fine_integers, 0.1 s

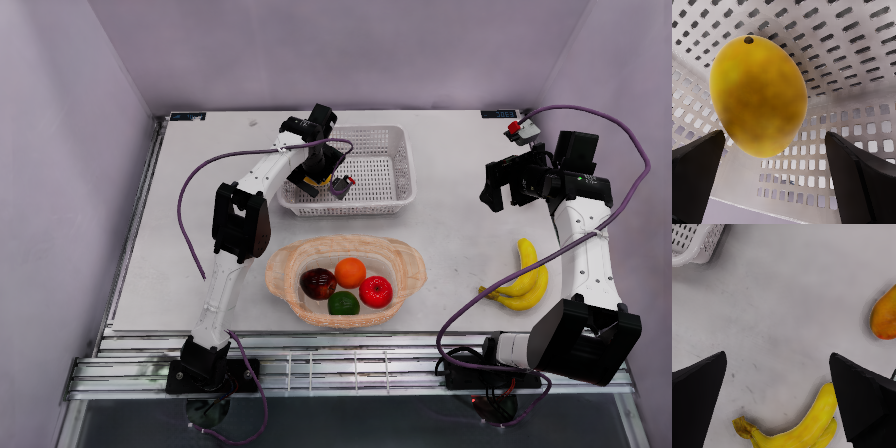R 340 -326 218, 69 32 -65, 42 -91 -1, 83. L 521 106 66, 27 -5 -96, -75 61 -24, 84. Camera -172 19 959, 50 1 -86, -1 -100 -2
33969,-32562,21813,-26360,-5687,-12055,8338,52141,10650,6597,-12687,26136,-2396,8390

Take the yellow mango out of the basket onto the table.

33965,-32562,21801,-26363,-5682,-12040,8400,53529,9946,4676,-12037,26054,-2510,8400
